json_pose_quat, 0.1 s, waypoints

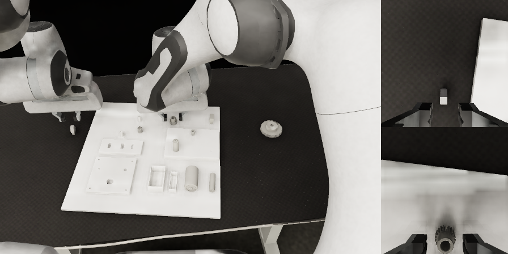R 580 0 30, 0 0 -100, 0 -100 0, 36. L 567 291 62, 0 0 -100, 0 -100 0, 26. Camera -122 3 726, 69 -5 -73, -7 -100 0
{"right": {"position": [0.580, 0.000, 0.030], "rotation": [0.001, 1.000, 0.000, -0.001], "gripper": 0.036}, "left": {"position": [0.567, 0.291, 0.062], "rotation": [0.002, 1.000, 0.000, 0.000], "gripper": 0.026}}

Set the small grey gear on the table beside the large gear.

{"right": {"rotation": [0.000, 1.000, 0.003, -0.001], "gripper": 0.039}, "left": {"position": [0.567, 0.292, 0.060], "rotation": [0.000, 1.000, 0.001, 0.002], "gripper": 0.027}}
